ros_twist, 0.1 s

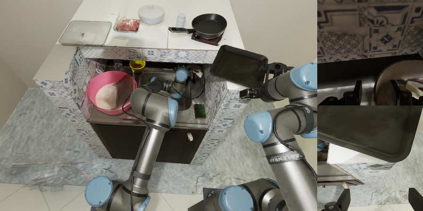R 378 -344 417, 47 -2 -88, -2 -100 2, 88. L 912 -100 63, 82 -14 -56, -15 -99 3, 46. Camera -106 32 1018, 57 3 -82, 7 -100 1

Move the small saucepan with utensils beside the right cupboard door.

right_twist: {linear: {x: 0.000, y: 0.000, z: 0.000}, angular: {x: 0.00, y: 0.00, z: 0.00}}
right_gripper: {position: 0.088}
left_twist: {linear: {x: 0.000, y: 0.000, z: 0.000}, angular: {x: 0.00, y: 0.00, z: 0.00}}
left_gripper: {position: 0.005}
